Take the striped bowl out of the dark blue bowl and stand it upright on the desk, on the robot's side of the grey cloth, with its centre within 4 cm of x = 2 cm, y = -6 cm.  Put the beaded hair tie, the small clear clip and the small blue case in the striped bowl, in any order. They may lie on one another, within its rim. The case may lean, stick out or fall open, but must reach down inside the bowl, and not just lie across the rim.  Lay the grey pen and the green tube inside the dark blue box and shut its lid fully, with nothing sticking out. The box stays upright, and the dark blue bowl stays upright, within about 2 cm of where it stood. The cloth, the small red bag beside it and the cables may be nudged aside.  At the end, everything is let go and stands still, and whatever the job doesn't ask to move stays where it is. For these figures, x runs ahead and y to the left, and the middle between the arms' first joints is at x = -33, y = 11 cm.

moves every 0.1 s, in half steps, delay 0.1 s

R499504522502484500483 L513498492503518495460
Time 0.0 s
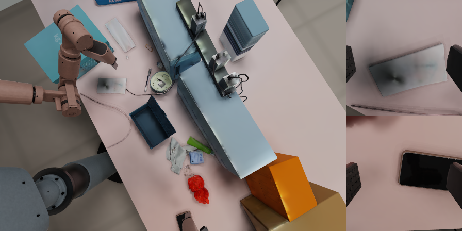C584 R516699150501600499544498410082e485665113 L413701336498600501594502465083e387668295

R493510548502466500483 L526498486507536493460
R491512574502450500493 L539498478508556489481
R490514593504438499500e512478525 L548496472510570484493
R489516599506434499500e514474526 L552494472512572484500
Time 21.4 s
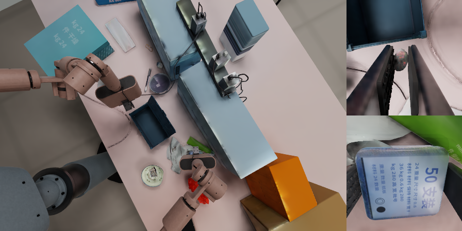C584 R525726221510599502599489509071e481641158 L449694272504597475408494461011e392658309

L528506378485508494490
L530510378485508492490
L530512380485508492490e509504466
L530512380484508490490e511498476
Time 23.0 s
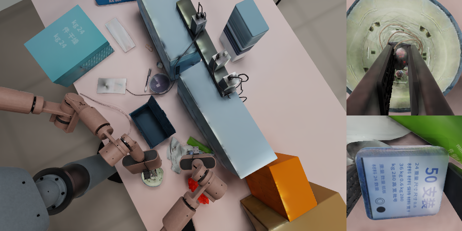C584 R525726221510599502599489509071e481641158 L467719199513584447403500476011e398661280

hold
hold
hold
L500500500500500500518
L500500500500500500518
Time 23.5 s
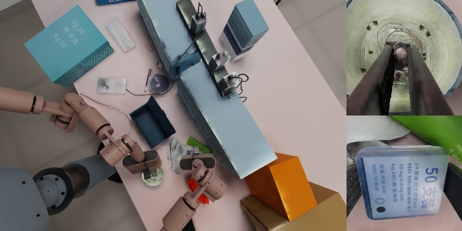C584 R525726221510599502599489509071e481641158 L467719199513584447403500476020e398661280

L500500500500500500508
hold
L496472517
L491448534
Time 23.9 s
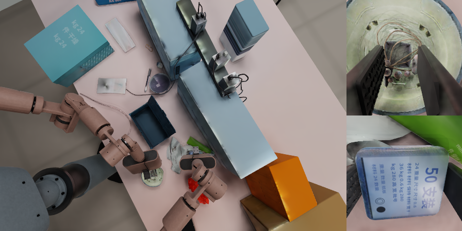C584 R525726221510599502599489509071e481641158 L466717199512583446403500477028e398660283

L485430561502502500500
L480422584504502499500
L475442603510506497500
L469468616516510496500e488494567
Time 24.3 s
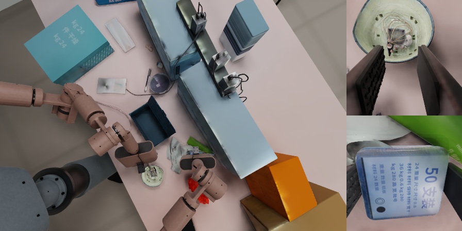C584 R525726221510599502599489509071e481641158 L462703215512585449402501480028e398658293

L466478622518510497500e484496565
L464482623518510497500
L464484623516510496500
L464484623516510496500
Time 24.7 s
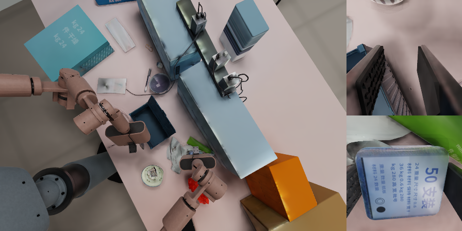C584 R525726221510599502599489509071e481641158 L454699240510590459401506489028e394657307

L464484623518510497500e474492558
L466484622518510497500e472494553
L474490623516510498500
L481496628518510497500
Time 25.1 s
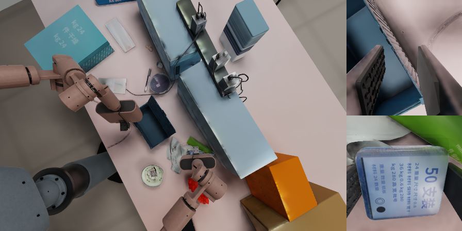C584 R525726221510599502599489509071e481641158 L447696265509595469400509499028e388654321

L497510628518508497500
L511520626518508497500
L521528624518508497500
L529530623516508498500
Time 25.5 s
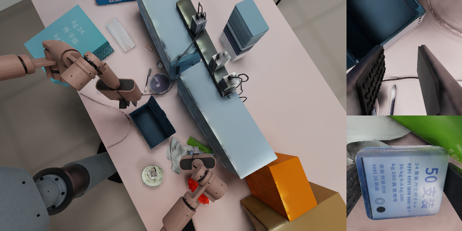C584 R525726221510599502599489509071e481641158 L448699291509598481401511509028e383649331

R497480496 L530532621516508498500
R495458493 L529534621516508498500e489490518
R493446491505494503490 L525530612516508498500e492492511
R488440490509488507490 L525528599514506498500
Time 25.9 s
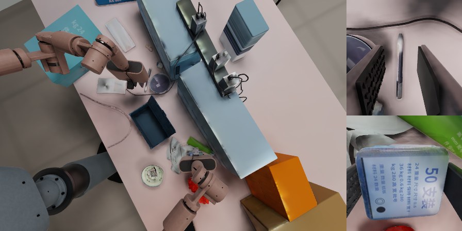C584 R524719219509600503599490510071e483641155 L455706316510599491402512519028e381646336

R488454490507488507490 L519520574510504498500
R493468491507492505490 L512514553508502499500
R497482496504496501490 L506506525
R500496498 L501500508
